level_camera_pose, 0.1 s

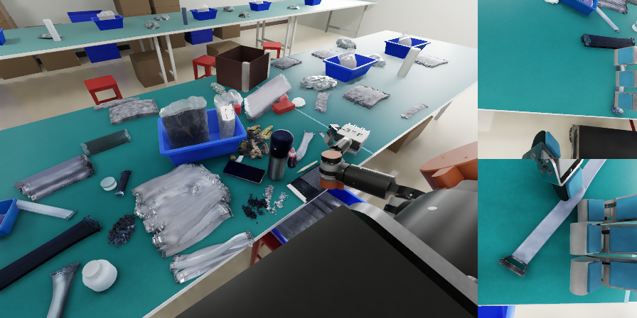R 470 647 744, -6 100 2, -97 -5 -23, 0, tips -97 -75 128, -86 -91 121, -50 -86 89, -26 -102 85. L -600 457 -171, -31 94 16, 26 -7 96, 101, tips -103 47 144, -131 166 143, -104 184 141, -72 195 139. Base. Head -32 44. Camera 649, 0 69 72, 100 -1 0
R617662436494600502403495477000t500500500i500500500m500500500r500500500 L350614207469594516526493596101t500500500i500500500m500500500r500500500 B500500500 E500500

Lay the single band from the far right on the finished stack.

L350614207469594516526493596102 E501500
